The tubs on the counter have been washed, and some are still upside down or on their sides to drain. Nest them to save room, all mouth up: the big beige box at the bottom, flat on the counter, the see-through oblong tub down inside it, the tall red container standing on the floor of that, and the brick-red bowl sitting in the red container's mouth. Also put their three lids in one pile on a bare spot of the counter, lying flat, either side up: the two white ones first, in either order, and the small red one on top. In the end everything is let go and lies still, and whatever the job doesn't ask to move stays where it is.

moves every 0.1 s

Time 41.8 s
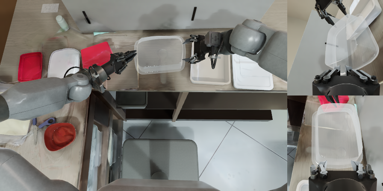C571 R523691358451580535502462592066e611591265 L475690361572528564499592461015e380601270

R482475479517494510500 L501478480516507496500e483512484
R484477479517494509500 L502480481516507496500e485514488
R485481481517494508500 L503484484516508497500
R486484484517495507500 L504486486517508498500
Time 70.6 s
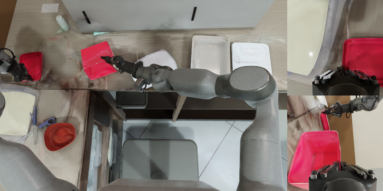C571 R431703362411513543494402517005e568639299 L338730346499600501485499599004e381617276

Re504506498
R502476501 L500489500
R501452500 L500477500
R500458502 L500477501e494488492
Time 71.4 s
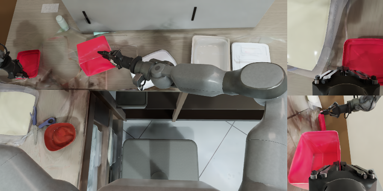C571 R431691362411513543494402517005e572634298 L338721347499600501485499599003e379612273

Re506509498 L500492499
L499492500
L499495500
L499498501
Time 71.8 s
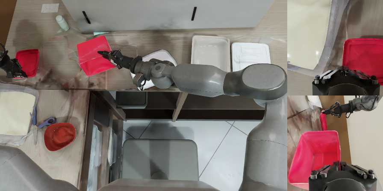C571 R432691362411513543495402518005e573635298 L338719346499600501485499599003e379611272

L500498501
hold
hold
hold
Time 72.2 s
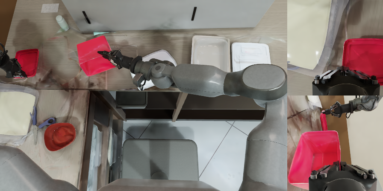C571 R432691362411513543494402517005e575636297 L338718346499600501485499599003e379610272

hold
R512494500496505503496 L515500500500504500498
R525487500493509506496 L529501500500507500498
R533487498491510507496 L538502500501509499498
R535490499491511507496 L539502500501510499498
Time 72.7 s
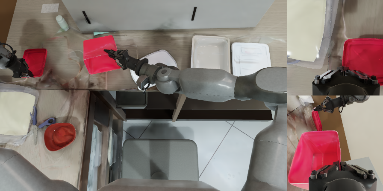C571 R441687363416511553504404527005e583636294 L348718346499600502494498600003e379604270

R535492499491511508496 L539501499500509499498
R535494498491511508496 L538501500500509499498
R536496499491511508496 L538501501501509499498
R536496498491510508496 L537502500501509499498
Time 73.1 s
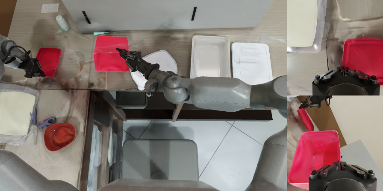C571 R455685362424510564520410538005e593639289 L363719347500600503507497600003e380598269

R536496499491511507496 L538501499500510499498
R536496499491511507496 L537501499500509500498
R535496498492510508496 L537501501501509500498
R536497499492511508496 L537501500501509499498
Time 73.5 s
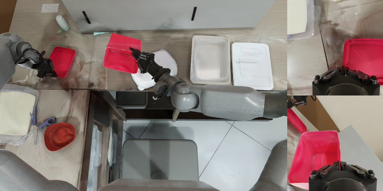C571 R469684362434511574536418544005e603641282 L377719346501600504520496598003e383594269

R536498499491511507496 L537501500501509499498
R535497498491511507496 L537501501501509500498
R536497499492511508496 L538501501500509500498e514489508
R535498499492511508496 L538500501500510499498e515489509
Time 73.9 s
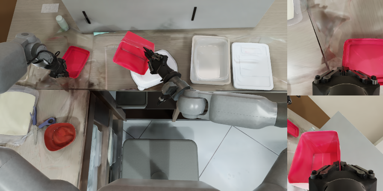C571 R484683362445515582551428547005e610643276 L392720347502600504532495595003e387591271

R536500499491511507496 L537500500501510499498
R535498498491511507496 L535502499501509500498
R535498499492511507496 L537501499501509499498
R535498499492511508496 L538501500501509499498
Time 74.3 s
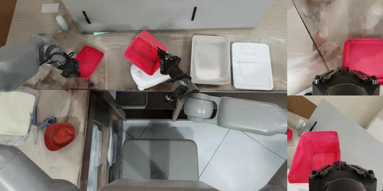C571 R498683362457522588566441547005e616644269 L406720346503600505544494590003e391588274

R536499499492511508496 L537501500501509500498e520491511
R536499499492511507496 L538501500501509500498e523491512
R536500499491511507496 L536502499500509499498
R535499499492511507496 L536502499500509499498
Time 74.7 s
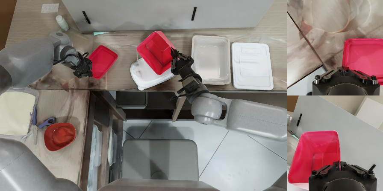C571 R512683361469530590579455542005e621644262 L420720347504600506554493584003e399585278

R536498499492511507496e512490486 L537502500501510500498
R536499499492511507496e511488486 L538502500501510499498
R536496501493511507496 L537502499500509499498e525494511
R535497501493511507496 L537502499500509499498e528493512
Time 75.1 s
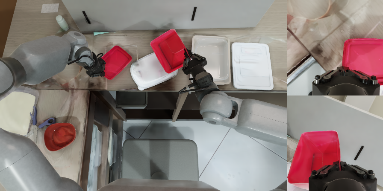C571 R527685360480539590589469534005e625640257 L435721347506600506565491575003e406584282

R536497501493511507496 L536502499501509500498
R536497500492511507496 L535503498501509500498
R537497501493511507496 L537503499501510500498
R537497502493511507496 L537503500500509499498
